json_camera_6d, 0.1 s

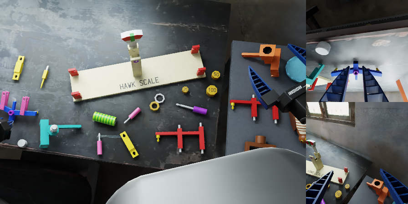R 265 -91 699, -47 -74 48, 87 -48 12, 102. L -401 50 854, 11 -13 99, -97 -25 7, 27. Camera 869, 0 -29 -96
{"right": {"position": [0.265, -0.091, 0.699], "rotation": [-0.142, -0.477, -0.868, 0.870, -0.478, 0.120], "gripper": 0.102}, "left": {"position": [-0.401, 0.050, 0.854], "rotation": [-0.236, 0.960, 0.150, -0.966, -0.249, 0.075], "gripper": 0.027}}

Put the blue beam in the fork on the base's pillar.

{"right": {"position": [0.265, -0.091, 0.699], "rotation": [-0.142, -0.477, -0.868, 0.870, -0.478, 0.120], "gripper": 0.102}, "left": {"position": [-0.400, 0.048, 0.863], "rotation": [-0.233, 0.961, 0.151, -0.966, -0.247, 0.078], "gripper": 0.026}}
